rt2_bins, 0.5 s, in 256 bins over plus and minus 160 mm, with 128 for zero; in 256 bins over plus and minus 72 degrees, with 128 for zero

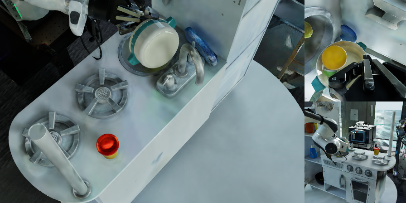R 669 16 120, 86 50 -13, -9 40 91, 5. Camera 1051 -420 792, -30 34 -89, 75 67 0

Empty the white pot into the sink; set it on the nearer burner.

0 113 134 118 109 112 140 254
